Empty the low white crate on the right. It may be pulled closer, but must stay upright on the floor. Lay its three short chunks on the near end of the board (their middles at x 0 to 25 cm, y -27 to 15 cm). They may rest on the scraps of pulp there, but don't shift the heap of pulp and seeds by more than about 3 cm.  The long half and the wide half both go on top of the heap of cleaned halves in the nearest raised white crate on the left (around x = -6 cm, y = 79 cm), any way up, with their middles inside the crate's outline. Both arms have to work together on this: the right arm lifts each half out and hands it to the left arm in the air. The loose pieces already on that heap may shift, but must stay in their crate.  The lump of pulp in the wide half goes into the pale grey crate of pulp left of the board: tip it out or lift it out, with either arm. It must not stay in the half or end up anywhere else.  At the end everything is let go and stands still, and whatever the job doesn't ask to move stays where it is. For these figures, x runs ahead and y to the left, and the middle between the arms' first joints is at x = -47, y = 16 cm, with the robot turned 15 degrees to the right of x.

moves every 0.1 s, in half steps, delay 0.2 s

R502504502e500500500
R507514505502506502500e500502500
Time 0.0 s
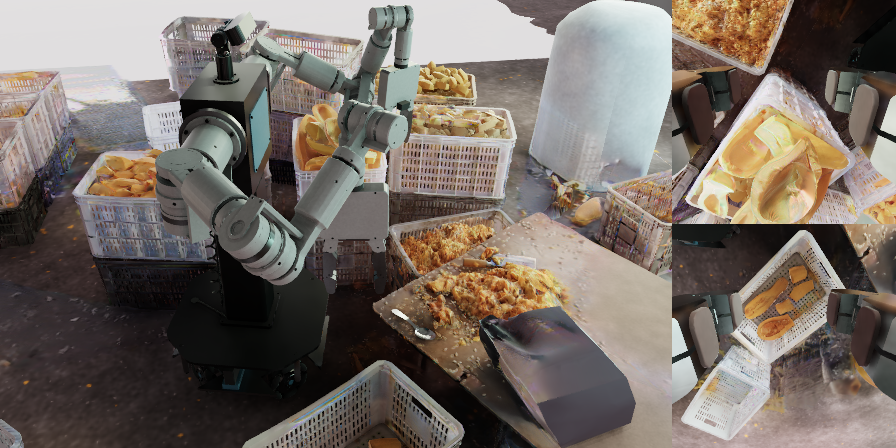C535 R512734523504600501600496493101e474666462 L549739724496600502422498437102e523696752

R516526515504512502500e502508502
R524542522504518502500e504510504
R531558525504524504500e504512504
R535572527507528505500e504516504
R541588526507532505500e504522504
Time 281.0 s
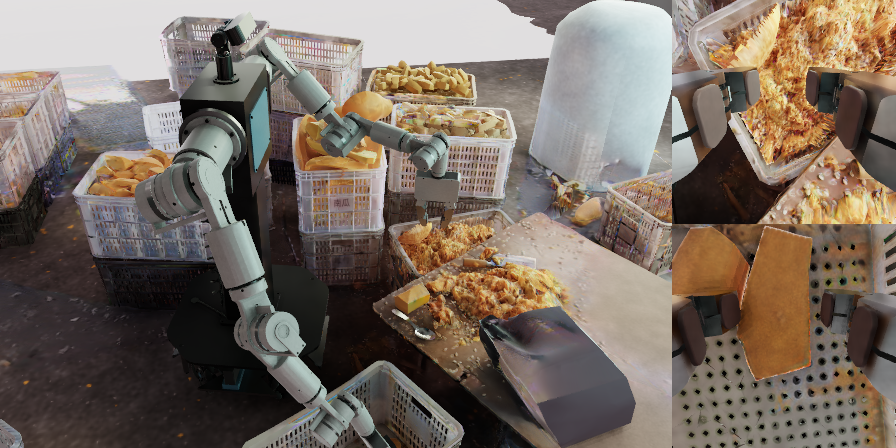C535 R543908511532594515550497413064e455743493 L593820717507594534598500478063e513721720

R500500500500500500460
R500500500500500500460
R500500500500500500460
hold
hold
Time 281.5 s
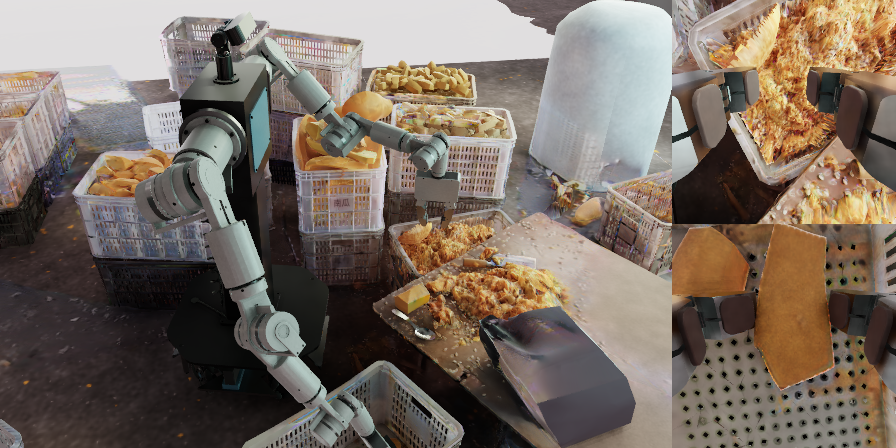C535 R543908511532594515550497413053e455743493 L593820717507594534598500478063e513721720

hold
L500500500500500500505
L498500500
hold
hold
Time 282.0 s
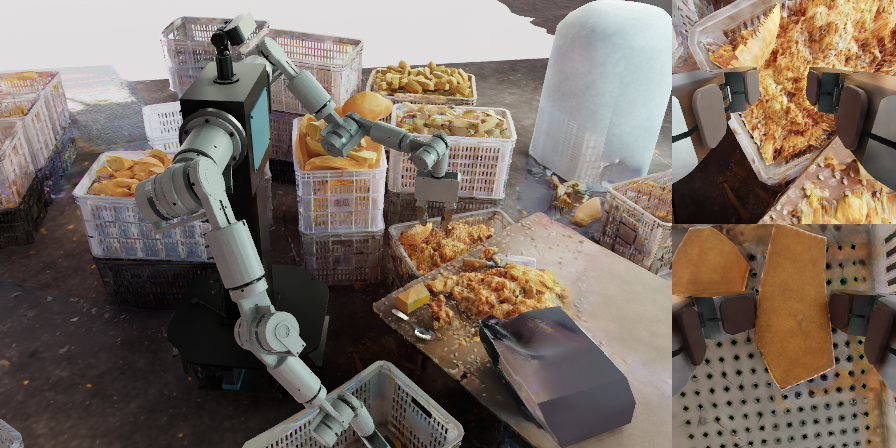C535 R543908511532594515550497413053e455743493 L593820717508594534598500478060e513721720

L500500500500500500505
hold
hold
hold
L500500500500500500505
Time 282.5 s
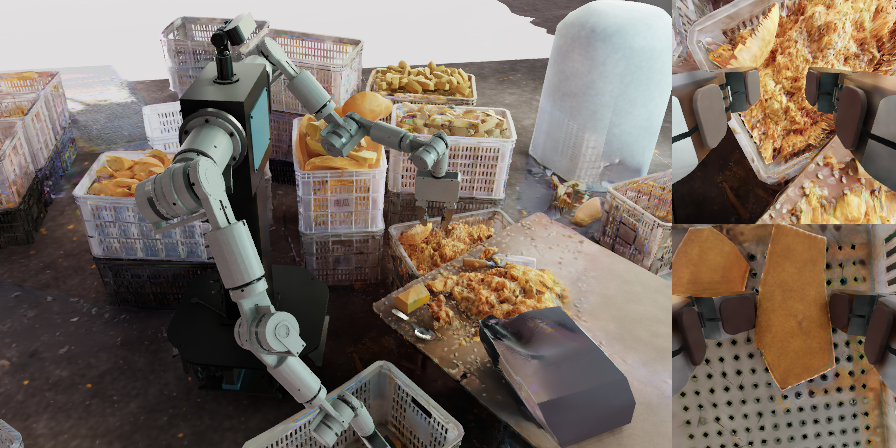C535 R543908511532594515550497413052e455743493 L593820717508594534598500478058e513721720

hold
hold
hold
hold
hold
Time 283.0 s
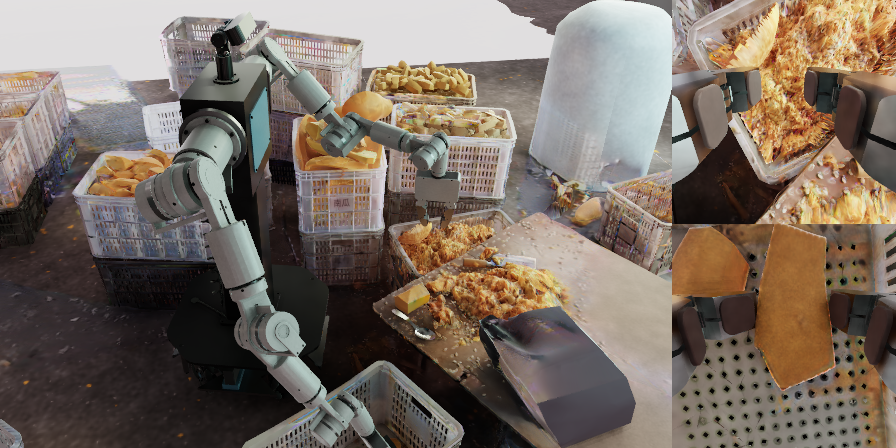C535 R543908511532594515550497413052e455743493 L593820717508594534598500478060e513721720

hold
hold
hold
hold
hold
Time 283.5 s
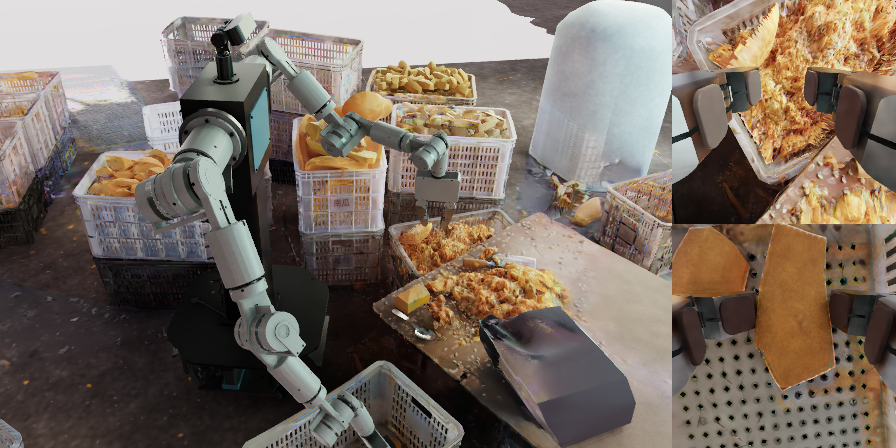C535 R543908511532594515550497413052e455743493 L593820717508594534598500478063e513721720

hold
hold
L500500500500500500505
hold
hold
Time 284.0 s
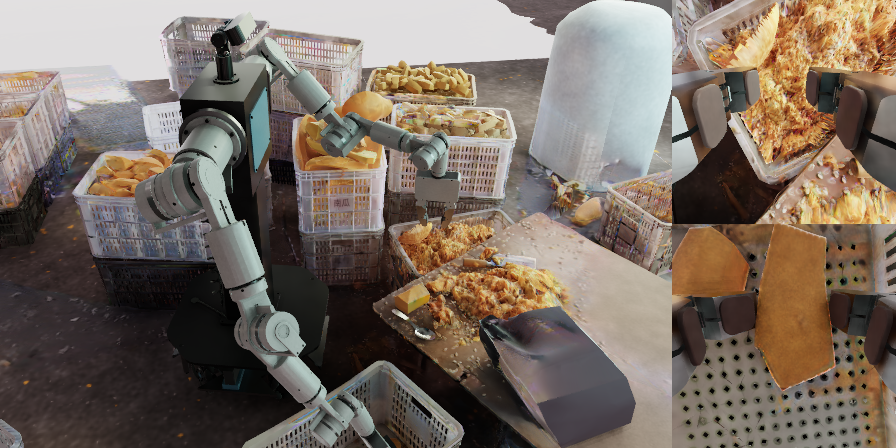C535 R543908511532594515550497413052e455743493 L593820717508594534598500478063e513721720

hold
hold
hold
hold
hold
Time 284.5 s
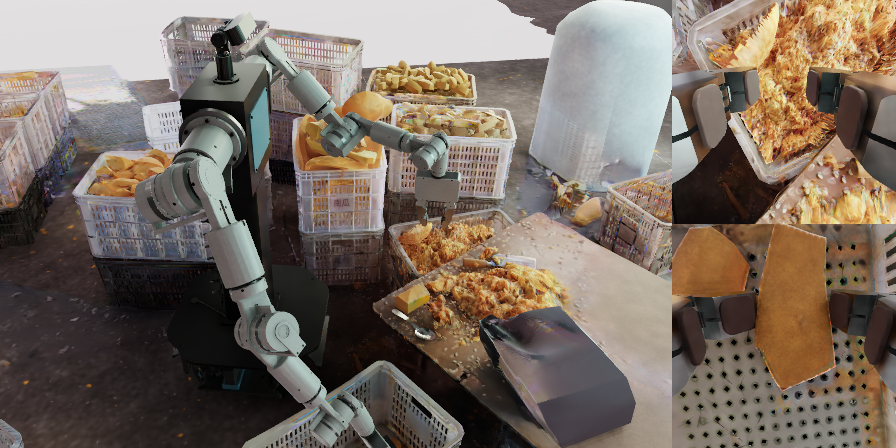C535 R543908511532594515550497413052e455743493 L593820717508594534598500478062e513721720

hold
L500500500500500500505
hold
hold
R500492500
